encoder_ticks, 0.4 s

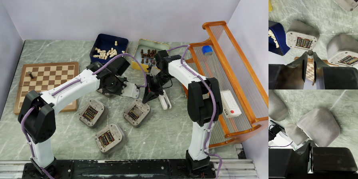R joints 16 115 86 -60 -35 15, 302 -107 85, -14 55 -82, -2 -83 -55, 0. L joints -44 106 91 -52 -3 63, 334 46 135, 31 -23 -92, -91 22 -36, 13. Camera -171 -6 968, 51 -5 -86, -2 -100 5
2232,3353,3029,1365,1654,2223,0,1546,3253,3078,1454,2014,2764,13

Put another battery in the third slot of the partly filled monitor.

2229,3377,3017,1391,1715,2213,0,1350,3341,3184,1390,2017,2858,0
